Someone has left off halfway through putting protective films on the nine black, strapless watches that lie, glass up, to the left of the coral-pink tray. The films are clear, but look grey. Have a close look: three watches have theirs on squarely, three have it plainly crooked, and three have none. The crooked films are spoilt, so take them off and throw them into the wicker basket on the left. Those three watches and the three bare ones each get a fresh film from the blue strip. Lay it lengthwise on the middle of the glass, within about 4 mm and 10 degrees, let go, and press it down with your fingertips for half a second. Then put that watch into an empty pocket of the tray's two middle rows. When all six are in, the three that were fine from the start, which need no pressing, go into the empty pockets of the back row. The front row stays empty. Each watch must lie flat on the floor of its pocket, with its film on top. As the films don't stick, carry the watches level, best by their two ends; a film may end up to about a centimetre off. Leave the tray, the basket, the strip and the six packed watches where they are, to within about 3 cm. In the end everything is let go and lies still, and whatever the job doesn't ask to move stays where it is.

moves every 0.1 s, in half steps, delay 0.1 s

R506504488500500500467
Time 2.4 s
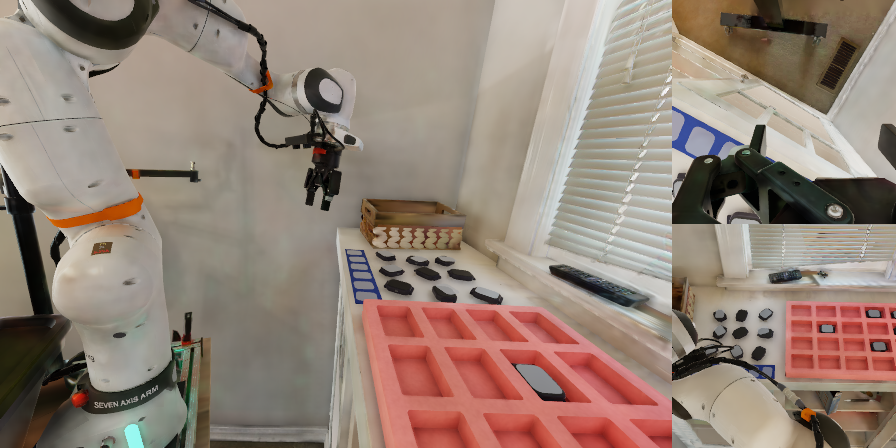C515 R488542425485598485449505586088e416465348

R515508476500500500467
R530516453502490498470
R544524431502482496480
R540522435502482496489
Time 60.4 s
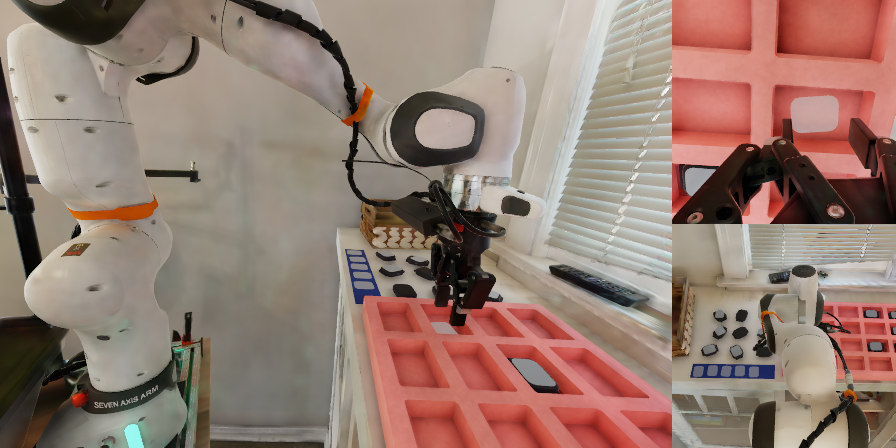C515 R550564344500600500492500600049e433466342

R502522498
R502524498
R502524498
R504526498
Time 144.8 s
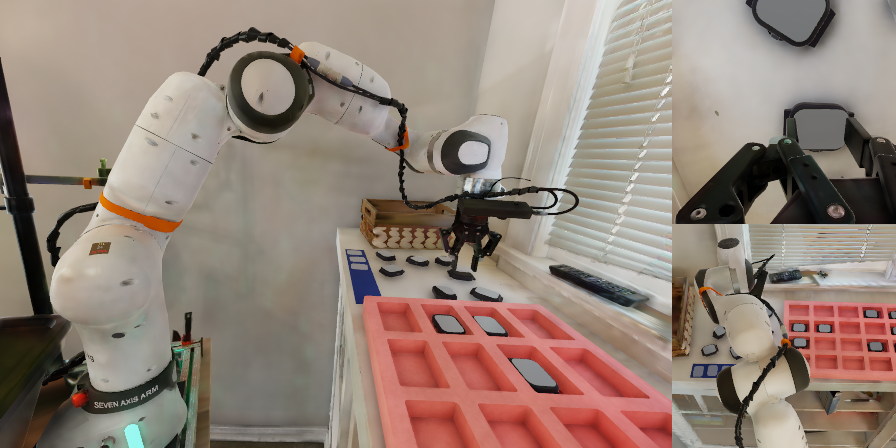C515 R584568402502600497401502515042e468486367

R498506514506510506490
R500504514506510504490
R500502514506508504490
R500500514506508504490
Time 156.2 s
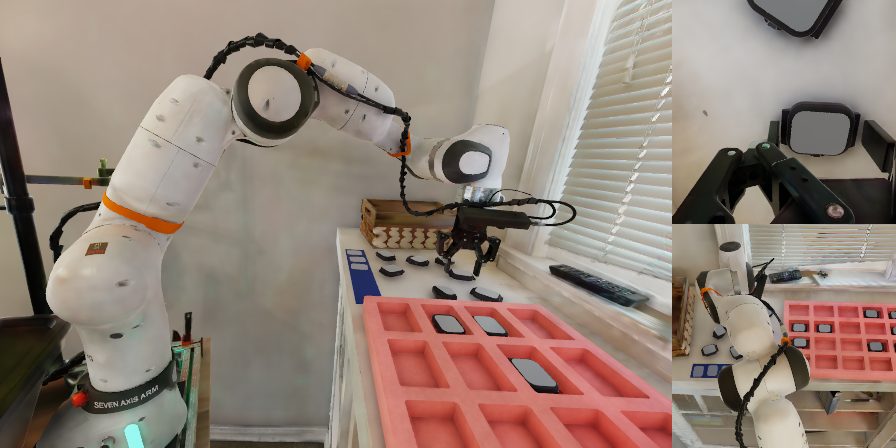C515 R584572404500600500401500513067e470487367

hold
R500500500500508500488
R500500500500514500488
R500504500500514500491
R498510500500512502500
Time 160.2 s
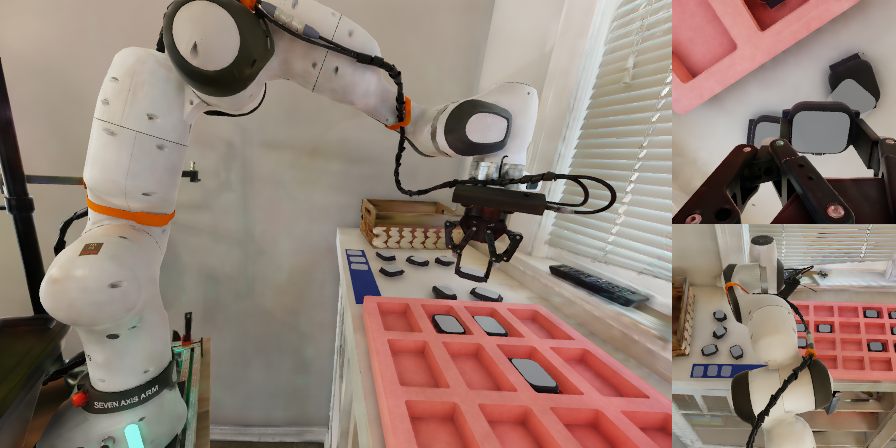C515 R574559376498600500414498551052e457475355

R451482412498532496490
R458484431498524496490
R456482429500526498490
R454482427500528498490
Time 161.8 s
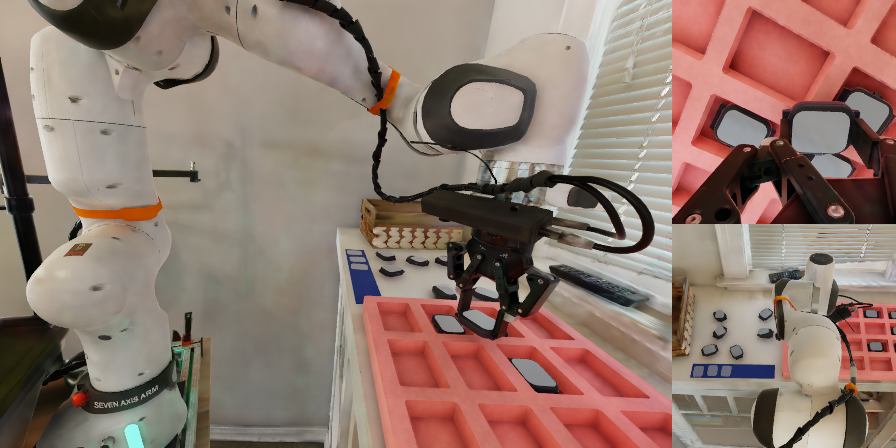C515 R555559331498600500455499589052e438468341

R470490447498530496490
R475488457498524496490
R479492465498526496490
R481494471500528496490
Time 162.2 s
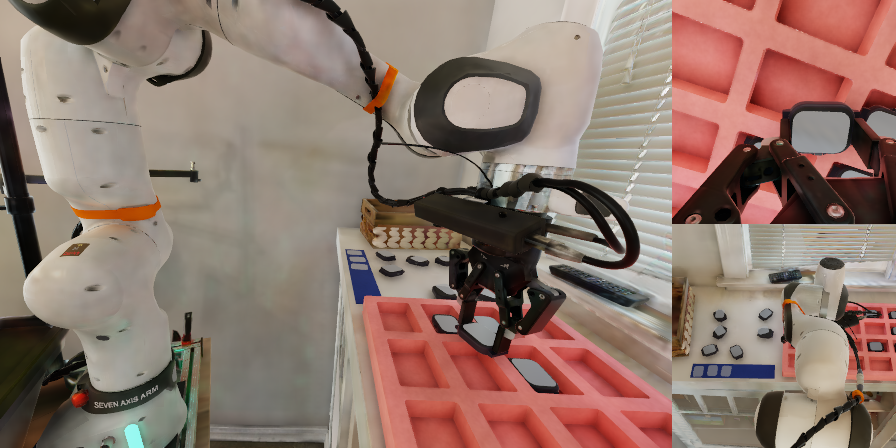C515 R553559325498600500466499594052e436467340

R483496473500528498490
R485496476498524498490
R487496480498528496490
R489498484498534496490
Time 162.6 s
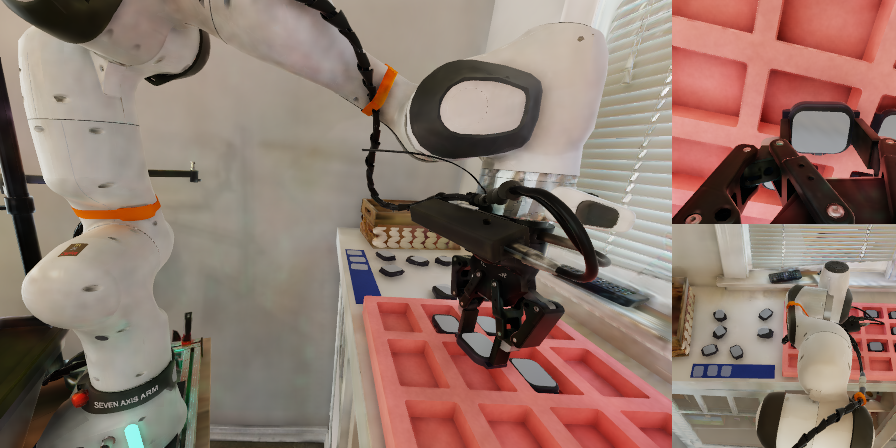C515 R551561322498600500480499598052e436467339

R488498486498534496490
R490496488498530498490
R490494490498526498490
R492490492498518498490
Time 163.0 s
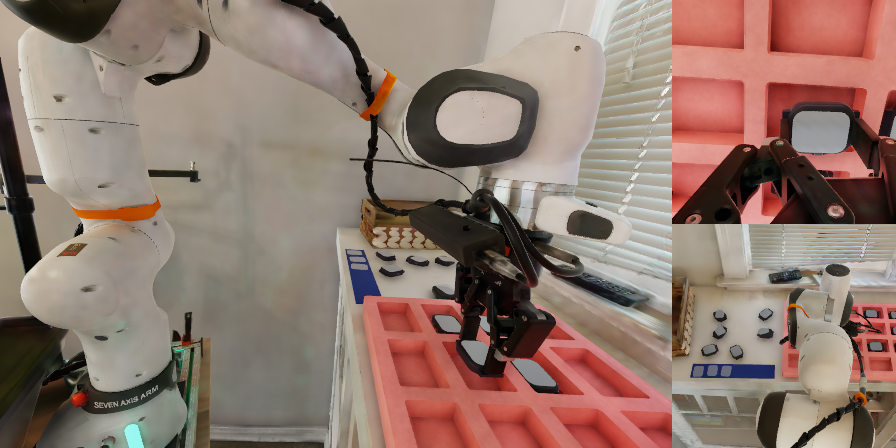C515 R550563321498600500495500600052e436467339

R494488492498510496490
R494486492498506496490
R494484492
R494484492
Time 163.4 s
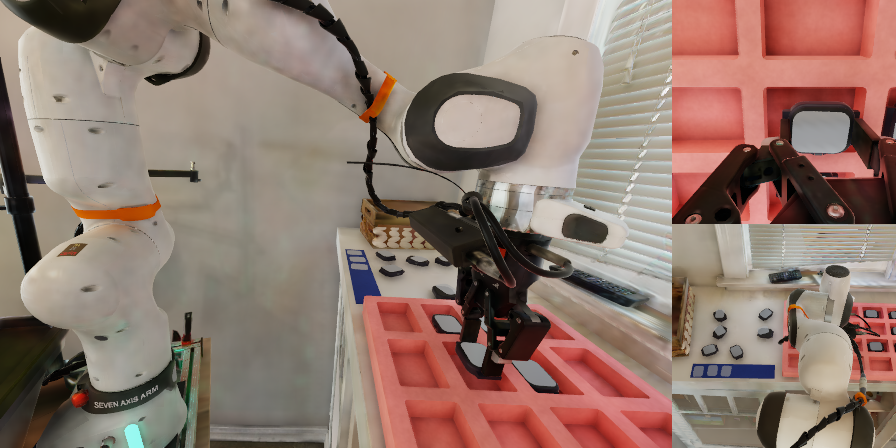C515 R550564321499600500499500600052e435467339

R494482492
R494484492
R494488494
R494494498
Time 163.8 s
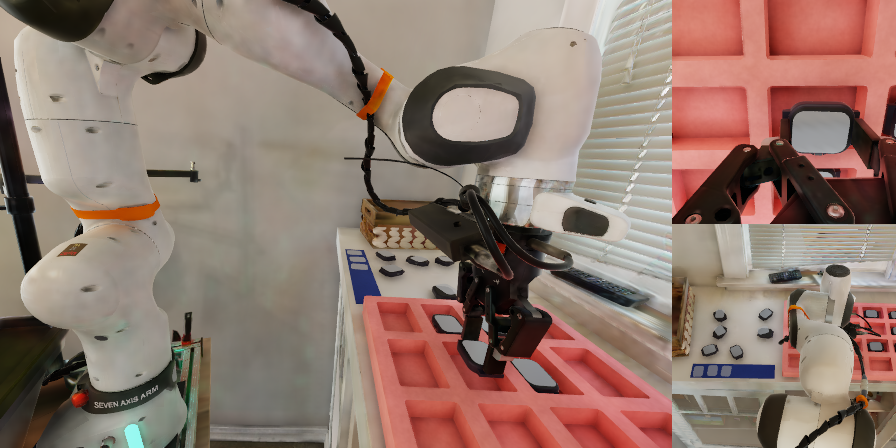C515 R550562320500600500500500600052e434467339

hold
hold
R502504502
hold
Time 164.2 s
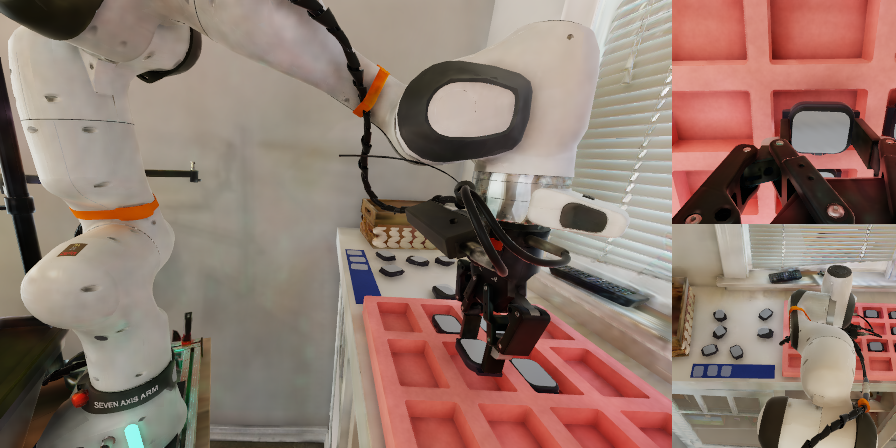C515 R549562320500600500500500600052e433467338

hold
hold
hold
hold
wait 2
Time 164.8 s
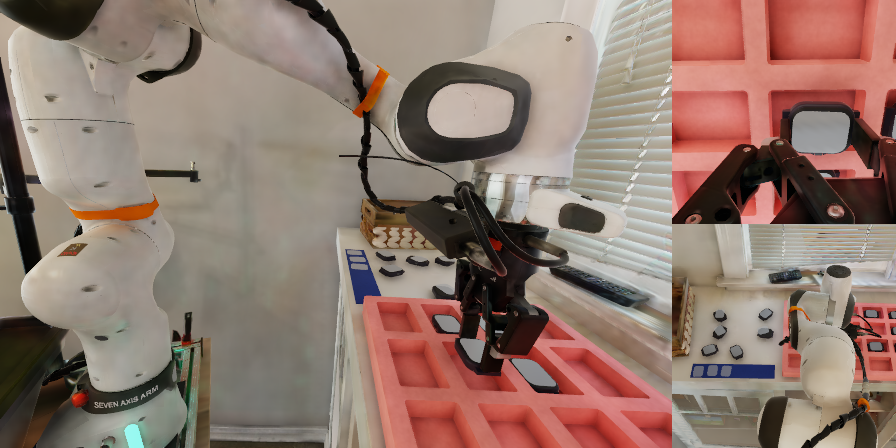C515 R549562320500600500500500600052e433467338

hold
hold
hold
hold
R504498500
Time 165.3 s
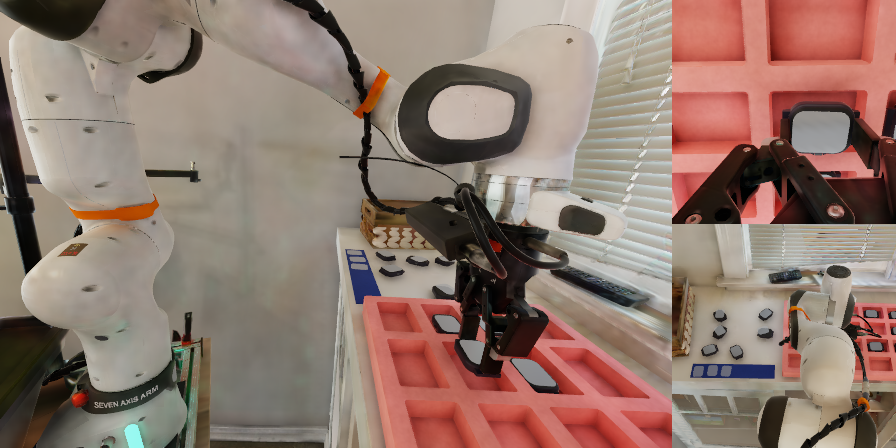C515 R549562320500600500500500600052e433467339

R504496500
R504496500
R502498500
hold
R500504498
R502508498
R502512498
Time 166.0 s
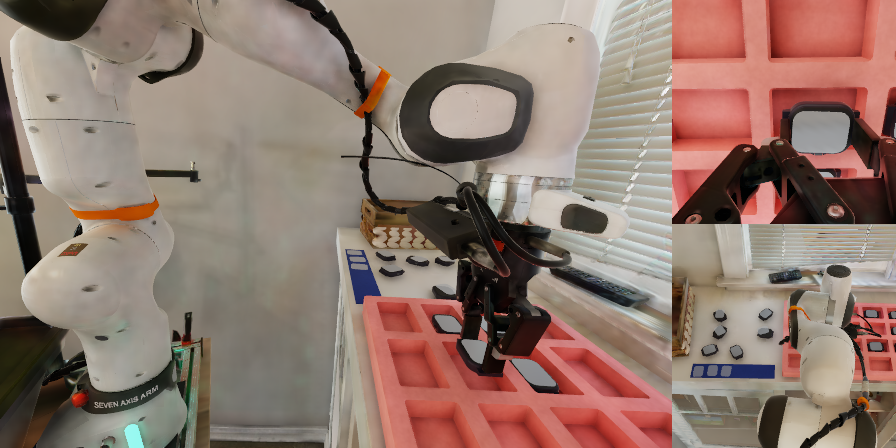C515 R550562320500600499500501600052e434467339

R502516498
R500518500
R498520500
R494520502
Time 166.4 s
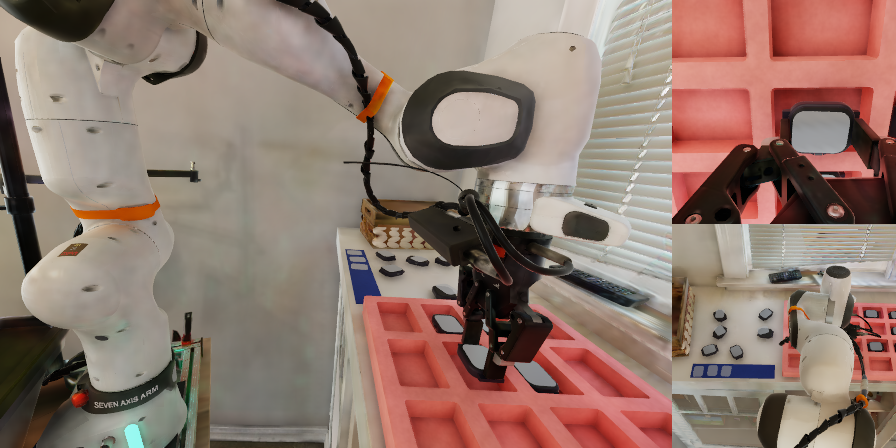C515 R550564319499600499500501600052e435467339

R492520502
R490518504
R490516504
R490512504
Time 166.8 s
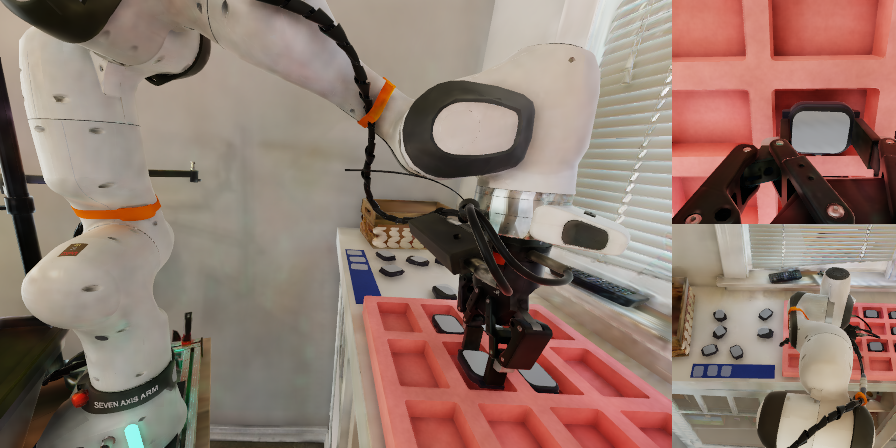C515 R550566319499600498500502600052e436467339

R492508504
R492506504504498500514
R492506504
R492506504
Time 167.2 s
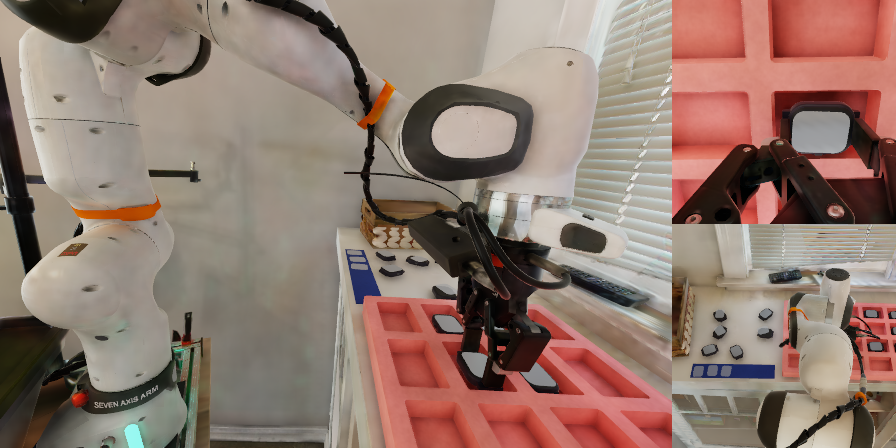C515 R550566319499600498500502600058e436467339

R494504504504498498496
R494502502502498498490
R494502502502498498491
R494498504
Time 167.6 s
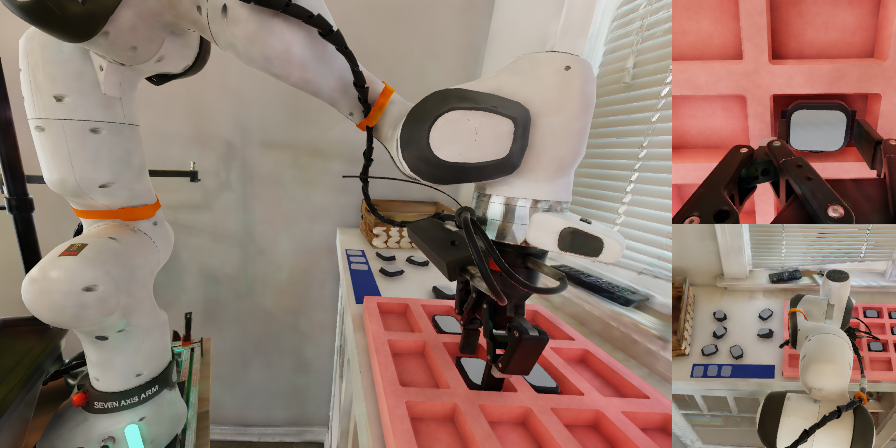C515 R550568319499600499500501600055e435467339

R496494504
R498494502
R500496502
hold
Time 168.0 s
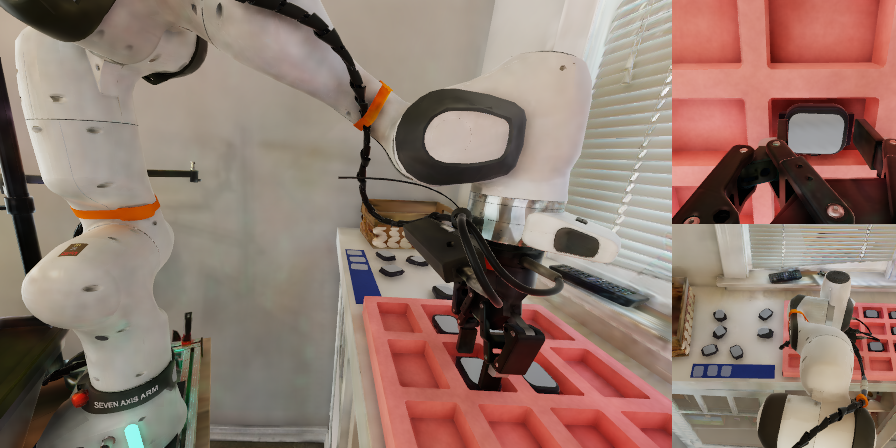C515 R549567320500600500499500600056e435467339

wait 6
R502492500
R502484500
R502470500
R502458500
R505446518500498502500
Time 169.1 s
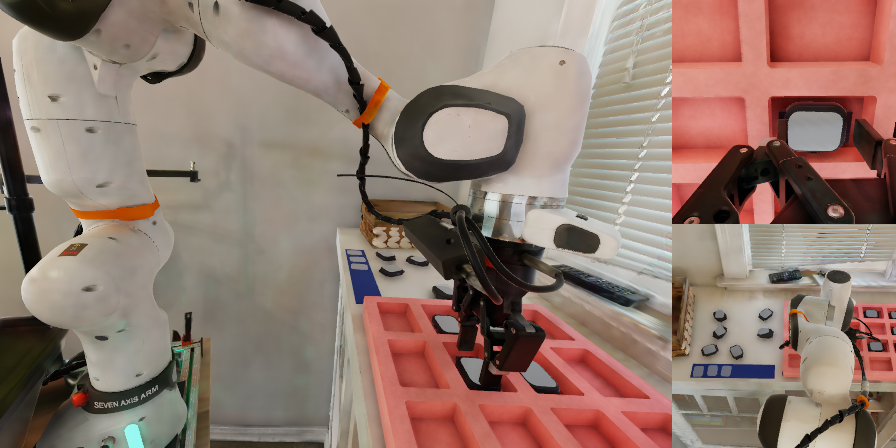C515 R550566320501600500499500600056e434467339

R507438534500494504500
R512450560500492504500
R518464579500492506500
R519478585500492506500
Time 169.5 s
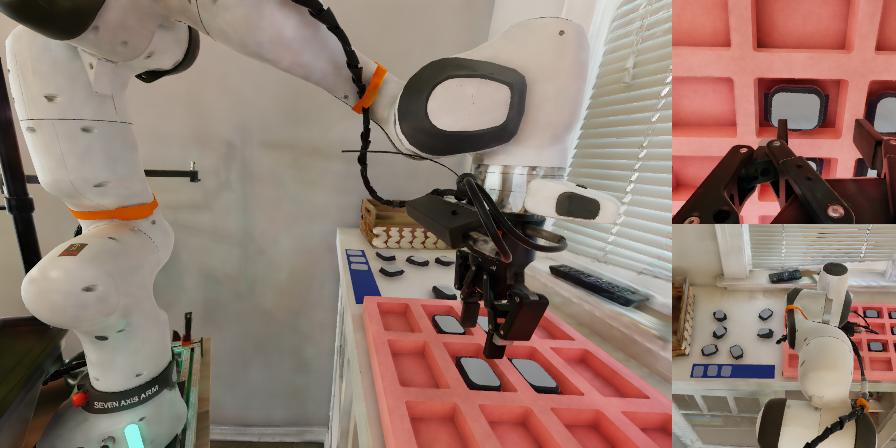C515 R552558326502600501495499600056e432466339

R521488591498494506500
R525494591498494506500
R527498587498496506500
R529500587496496508500
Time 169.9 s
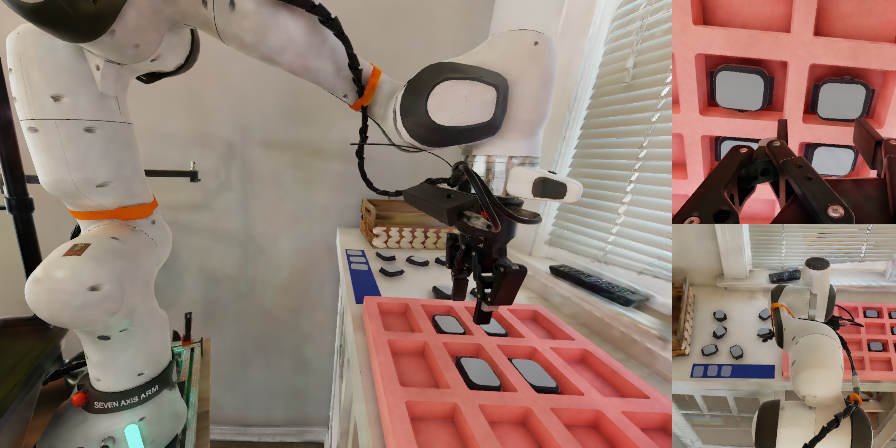C515 R554557339503600501489499599056e433467341

R531500589496496508500
R531498585496496508500
R531498589496496506500
R531498589498496506500
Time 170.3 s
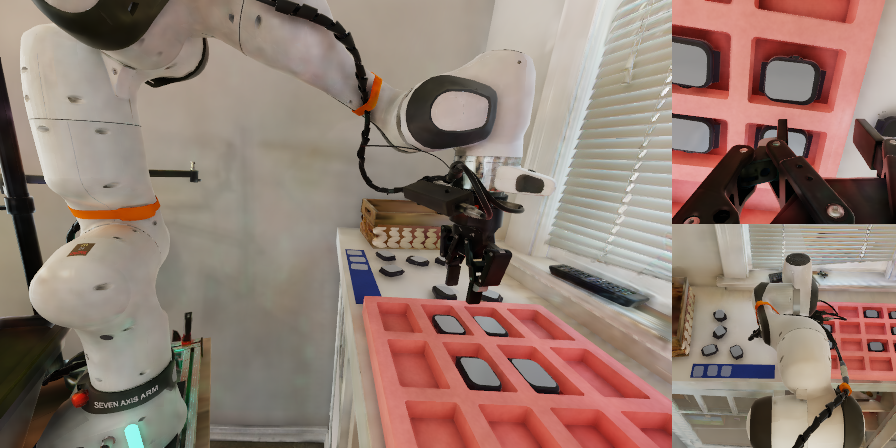C515 R558557353502600501483499599056e438467344

R529500587498496506500
R531502587496496506500
R531504589496496506500
R531504587496496508500
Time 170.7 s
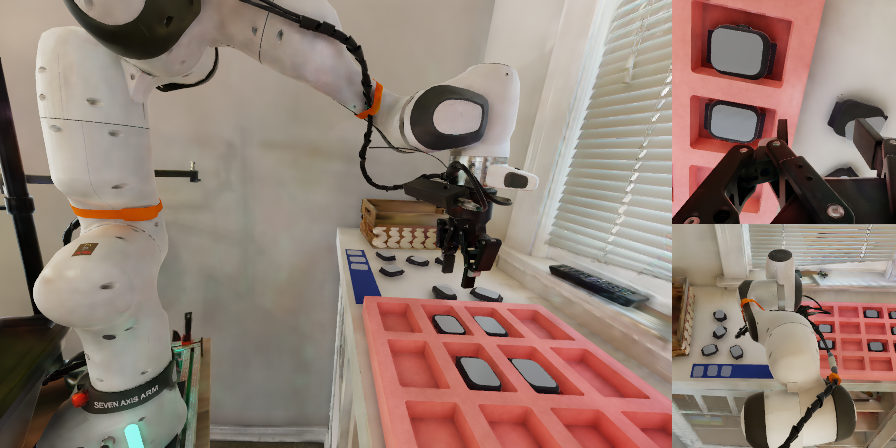C515 R561557366503600502478499598056e442469348

R528518579496496508500
R526526565496496508500
R522532553496498506500
R519526537496500506500
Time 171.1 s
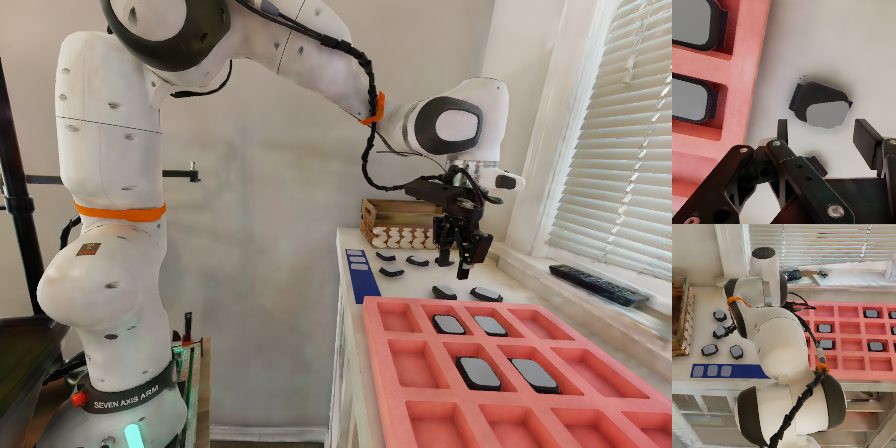C515 R564560377501600501473499596056e446470351

R515526524496498504500
R513526516
R512526512498496502500
R512526512
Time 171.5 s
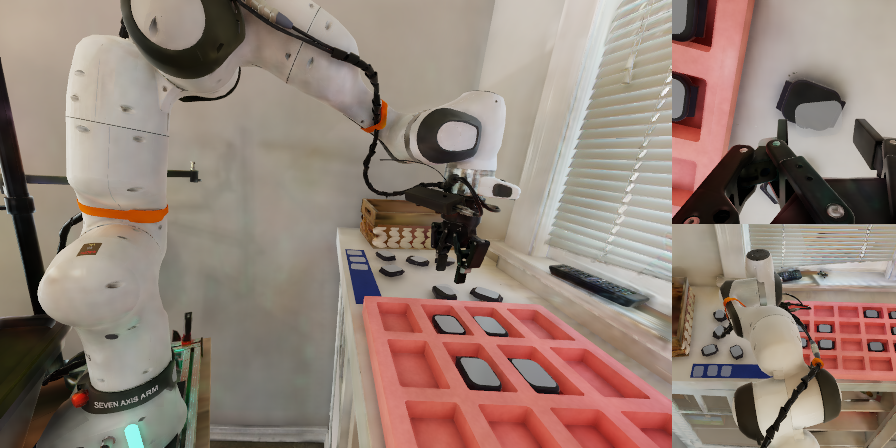C515 R565563379500600501472499596056e449471353

R510526510498494500500
R508528510498492500500
R506526508498490500500
R504524508498490502500
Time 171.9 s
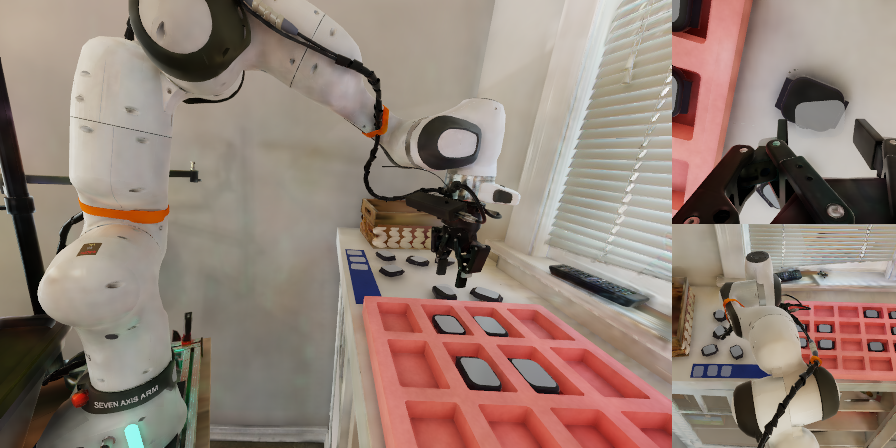C515 R566566379500600500469500595056e450472353

R504522506498492502500
R504516506
R504512506
R504510506
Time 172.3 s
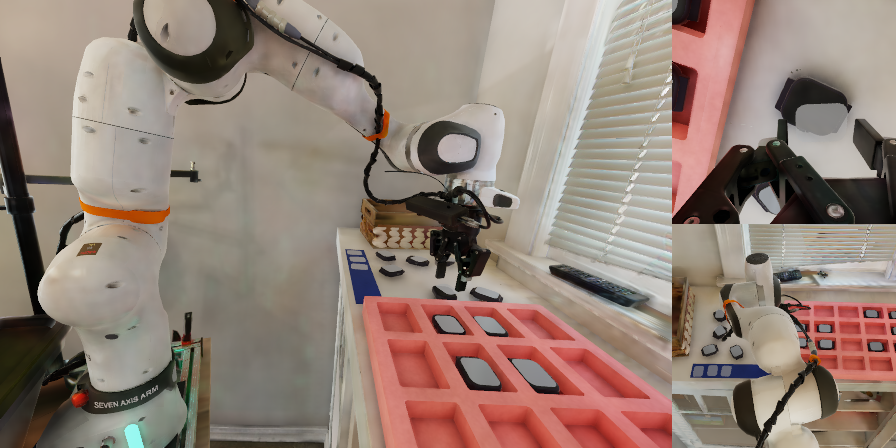C515 R566567379500600500466500594056e451472354

R504510506
R504510506
R504508506
R502506506
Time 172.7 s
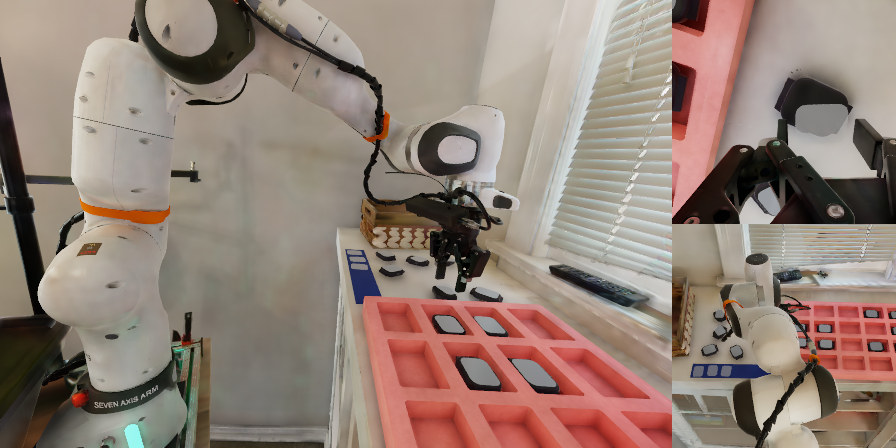C515 R566568380500600500466500594056e451472354

R502502504
hold
R504496498
R504496498
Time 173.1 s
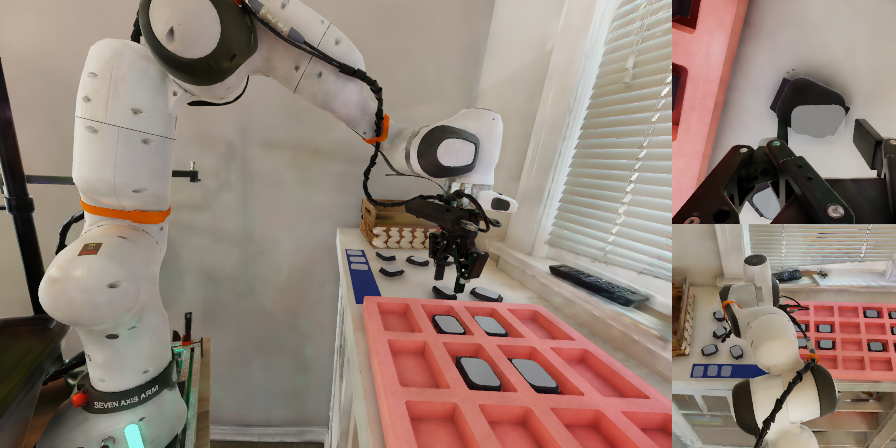C515 R566569381499600500465500594056e452473354

R504496498
R502498498
hold
hold
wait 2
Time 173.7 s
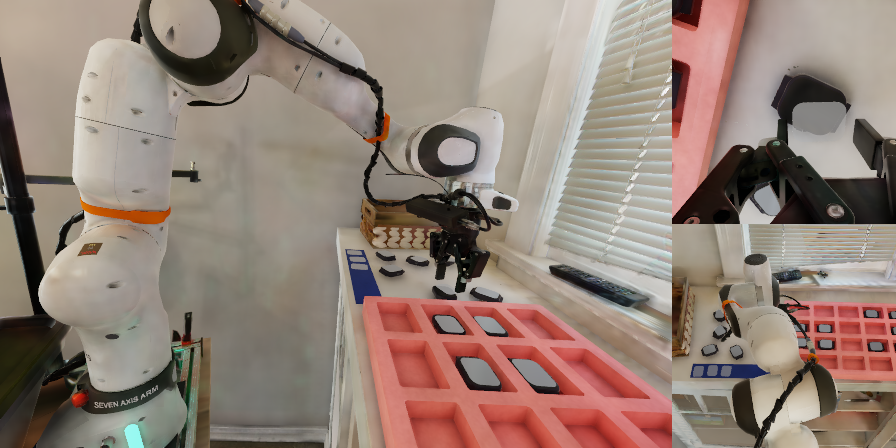C515 R566568380500600500465500594056e452473354

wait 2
R498506500500498500500
R498510498500496500500
R498514498
R500516498
R500514498
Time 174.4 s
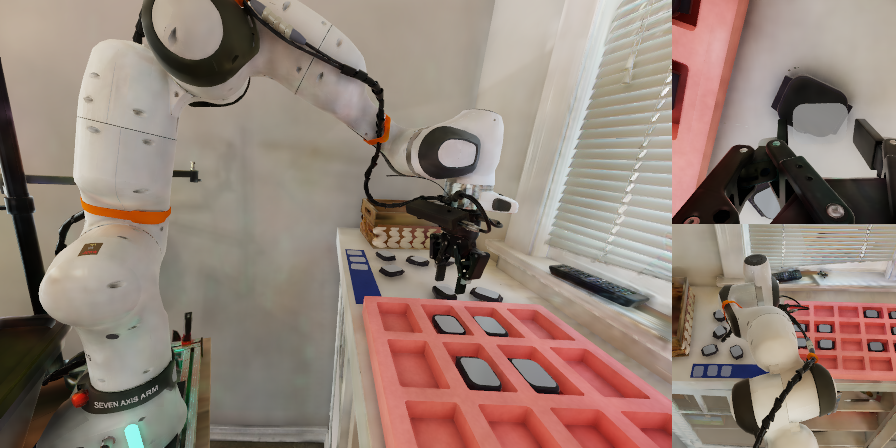C515 R566569380499600499465500594056e452473354

R500512498
R500508498
R500504498
R500504498502496498460
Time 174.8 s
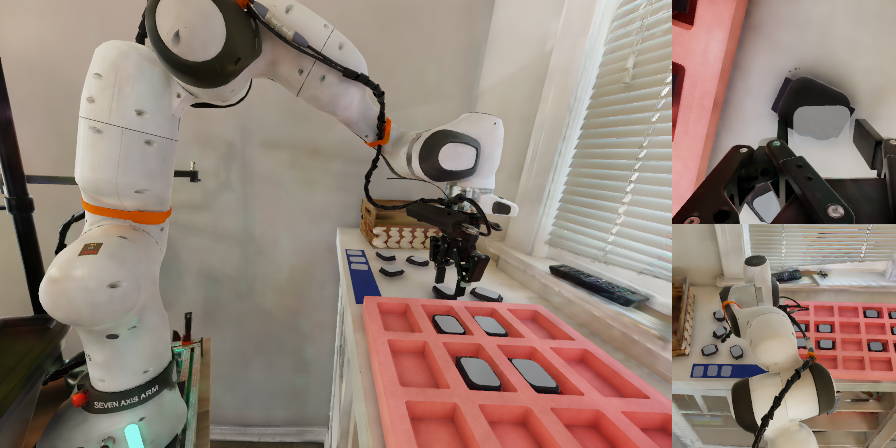C515 R566571380499600499465500594056e453473355

R500504498502496498460
R496504500502496498460
R492508506502496500460
R492508506502498500460
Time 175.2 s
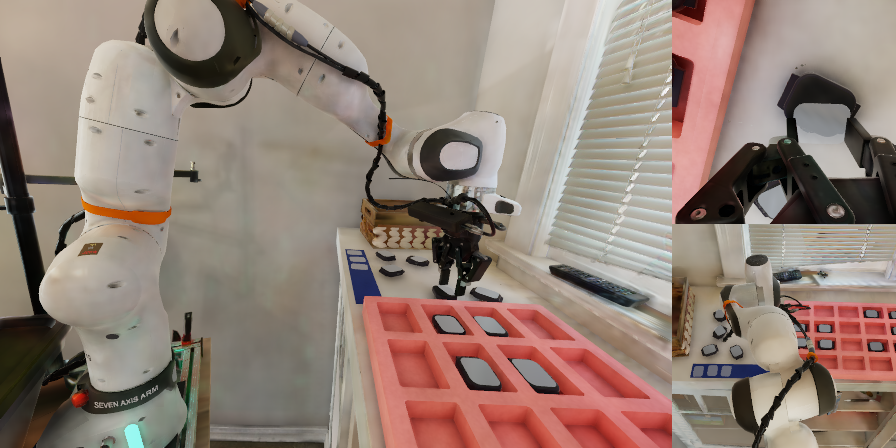C515 R567570379500600499464501593042e453473355

R492508506502498500460
R492508506502500500460
R492508506
R492508506
R492508506
R492508506
R492508506
R492508506
R492508506
R492508506
R492508506
R492508506
R492508506
R492508506
R492494506
R490480506
R489450516502506500490
R489420526504512500490
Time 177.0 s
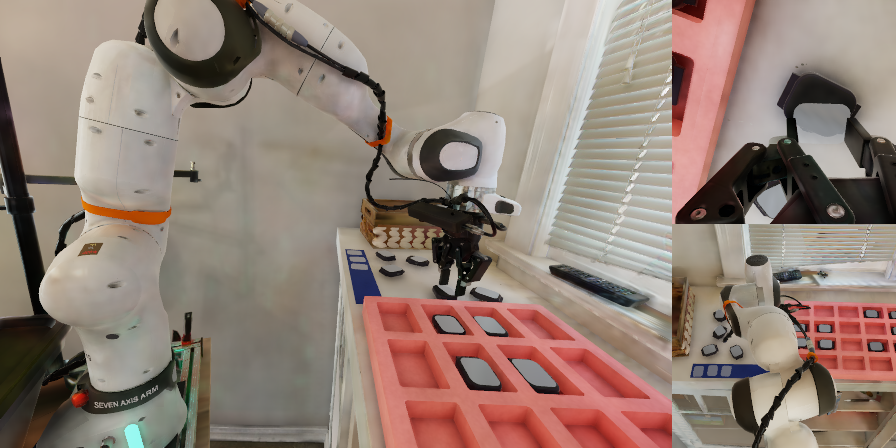C515 R567570380500600500463500593042e452473355

R484392558504520502490
R481376583506526502490
R481388595504528504490
R483408592504526504490
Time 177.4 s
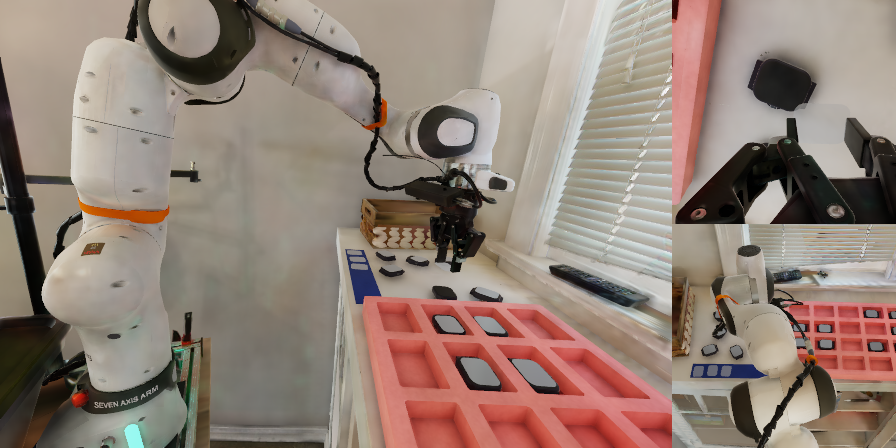C515 R566556391501600503471498596042e450472355

R485428584502524504490
R490450556502520504490
R494454554500520504490
R496452560500522504490
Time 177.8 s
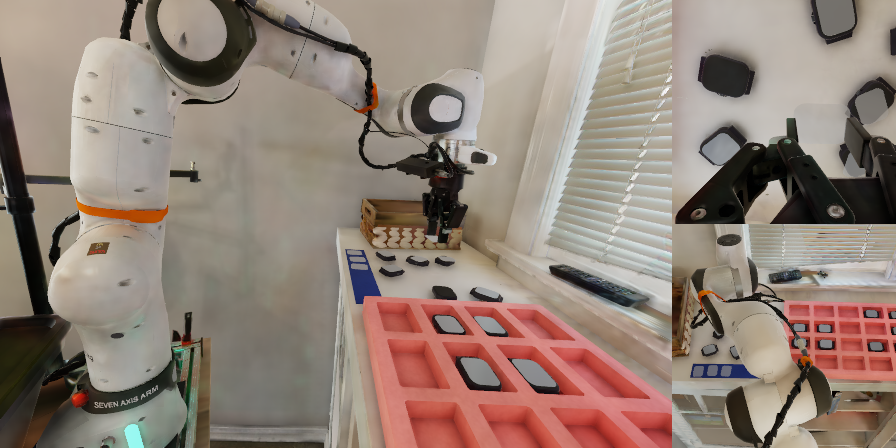C515 R563547403501600505479495598042e449472357

R496448572502524504490
R498454560500520504490
R498456562500520504490
R498454566500520504490
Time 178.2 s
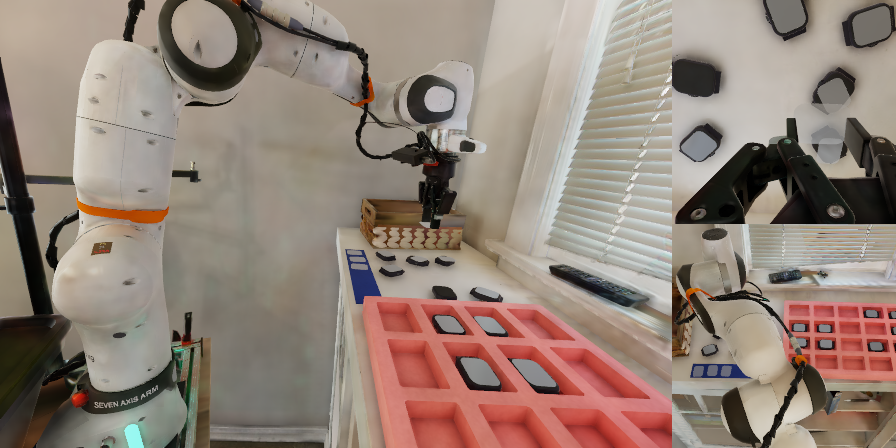C515 R562541413502600506487494599042e450473360

R498452574502522504490
R498460560500518504490
R498466564500520504490
R498472570500522504490
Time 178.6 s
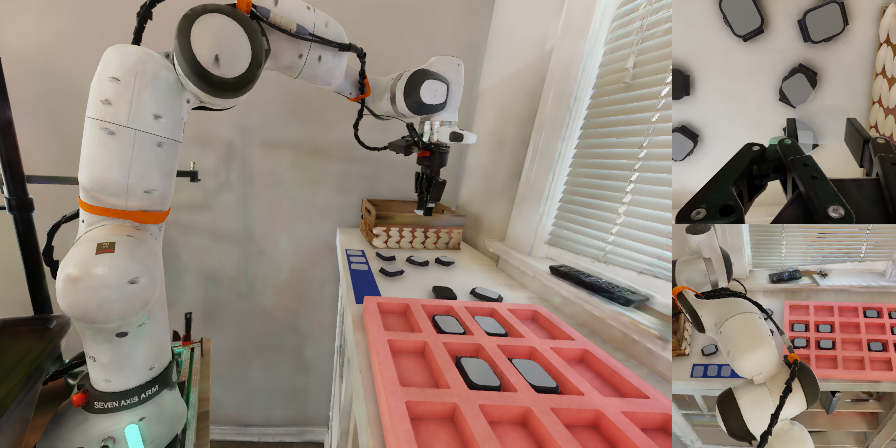C515 R561536424503600508494492599042e452475363

R497474582502524504490
R498480566500520504490
R498484570500520504490
R498488572500520504490
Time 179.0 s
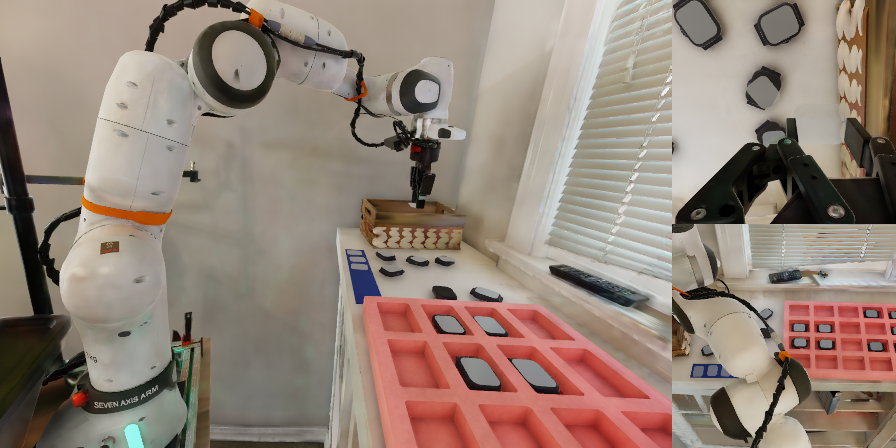C515 R559534436503600509501491600042e455477368

R497488582500522504490
R498490566500520504490
R498490568500520502490
R500490572500522502490
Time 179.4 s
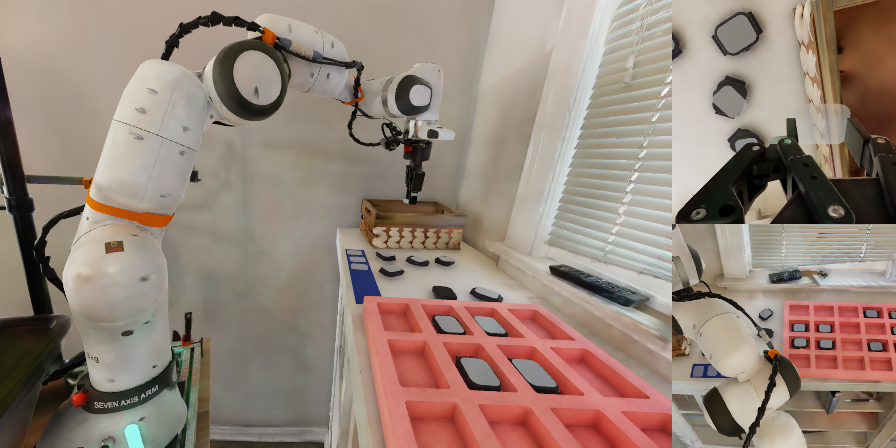C515 R558534448504599511508489599042e457481373

R497490580500522502490
R498490564500520502490
R500496568500520502490
R502500570500522502490
